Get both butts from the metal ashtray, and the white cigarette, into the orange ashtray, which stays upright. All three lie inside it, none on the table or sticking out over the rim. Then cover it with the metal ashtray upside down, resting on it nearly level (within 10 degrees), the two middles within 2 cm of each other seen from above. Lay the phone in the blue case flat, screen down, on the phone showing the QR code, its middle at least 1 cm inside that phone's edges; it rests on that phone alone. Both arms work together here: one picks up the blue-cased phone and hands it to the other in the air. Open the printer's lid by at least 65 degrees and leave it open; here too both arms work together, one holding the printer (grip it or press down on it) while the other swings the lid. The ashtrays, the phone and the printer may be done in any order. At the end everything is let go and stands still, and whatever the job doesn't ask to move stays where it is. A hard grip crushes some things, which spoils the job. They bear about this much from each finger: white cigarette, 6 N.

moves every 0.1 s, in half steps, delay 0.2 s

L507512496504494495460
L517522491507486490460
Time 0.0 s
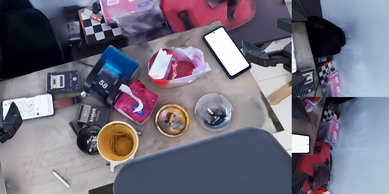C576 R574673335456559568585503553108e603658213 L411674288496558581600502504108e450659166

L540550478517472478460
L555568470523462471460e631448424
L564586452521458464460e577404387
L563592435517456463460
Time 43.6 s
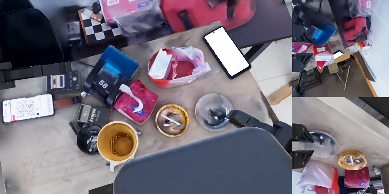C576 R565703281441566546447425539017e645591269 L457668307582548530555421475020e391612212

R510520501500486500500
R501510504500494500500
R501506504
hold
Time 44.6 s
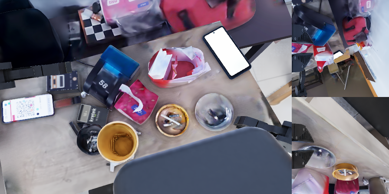C576 R569708279435567536441426533017e643588272 L457668307582548530555421475020e391612212

R481516515
R478518519
R478518519
R483514514
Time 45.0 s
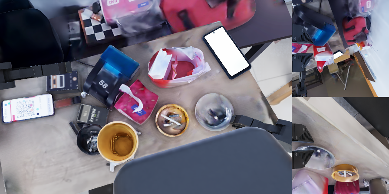C576 R567711280435567536441426533017e644591270 L457668307582548530555421475020e391612212

R489508509
R496504505502498501484
R499500504502498501484
R501500502500500500490
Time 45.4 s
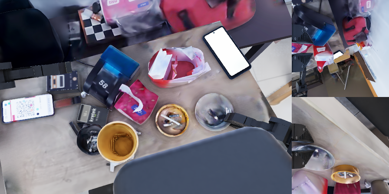C576 R564714282435567536441426533014e645595267 L457668307582548530555421475020e391612212

hold
hold
hold
hold
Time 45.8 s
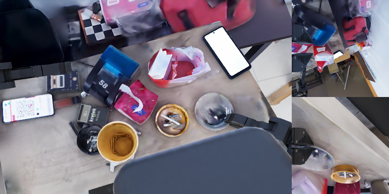C576 R564714282435567536442426532005e645595267 L457668307582548530555421475020e391612212

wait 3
R500490500
R498482499
R492466498486506511497
R487456496472514519497
R482458499451526531497
R474462495437534544497
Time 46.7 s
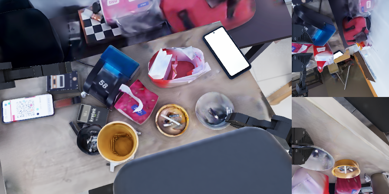C576 R563709282433567534446426540005e644591270 L457668307582548530555421475020e391612212

R476466503432538547497
R476472503430538546497
R477474501430540546497
R476474497428540548497
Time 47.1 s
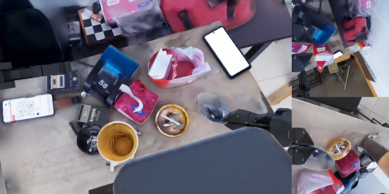C576 R558701280421557522482445581005e643589271 L457668307582548530555421475020e391612212

R473474494428540548497
R470476495428542548497
R462474493422536544497
R457472490419528543497
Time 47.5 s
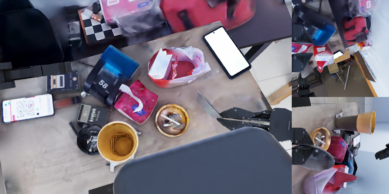C576 R552695280410539520520495598005e647601263 L457668307582548530555421475020e391612212

R447466491417518540497
R439468488413512539497
R439470495413508539497
R444476498413508539497
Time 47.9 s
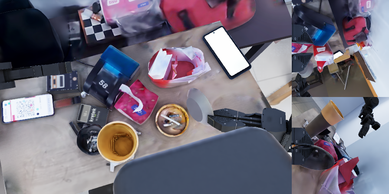C576 R544691279405524519530558576005e647607256 L457668307582548530555421475020e391612212

R462492501418508538497
R479506502420508539497
R492514506444506527497
R496510507466504517497
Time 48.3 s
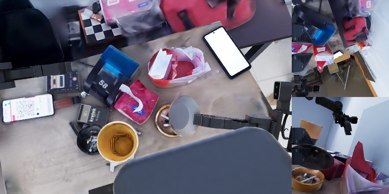C576 R535688278401510514513594530005e647610256 L457668307582548530555421475020e391612212

R498506506483502508497
hold
hold
hold
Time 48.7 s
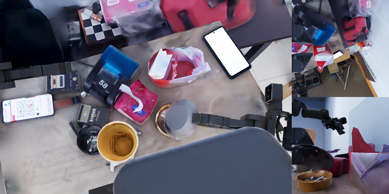C576 R534691279401501516501600500005e646617253 L457668307582548530555421475020e391612212

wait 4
R498504499
R499508498
R501516498
R501522498
R499518498
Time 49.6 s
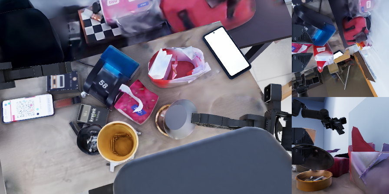C576 R534692279401500516500600500005e645618252 L457668307582548530555421475020e391612212

R499512498
R507504498501498498514
R514498496501498496511
R518504495500500494509
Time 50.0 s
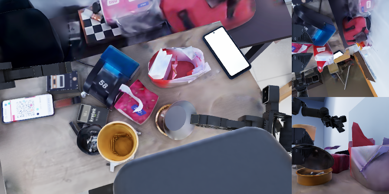C576 R534695279401500516500600500005e645620251 L457668307582548530555421475020e391612212

R518514495498500491500
R516516494497500489511
R516512496497500489510
R512514495498500487518
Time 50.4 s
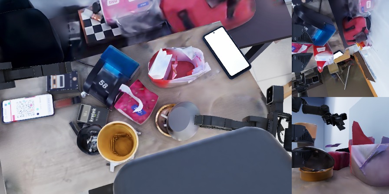C576 R537696278401505516505600500015e645617252 L457668307582548530555421475020e391612212

R511518497498500485513
R505518497497498482521
R501518498496498478515
R498520499496500472510
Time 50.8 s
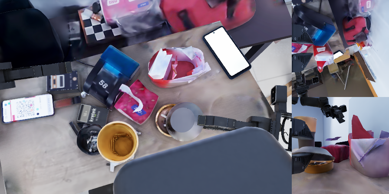C576 R539699278402514516514599498033e646613254 L457668307582548530555421475020e391612212

R499526498495500467500
R495524496495498467500
R490522497494498469500
R487516500497500476500
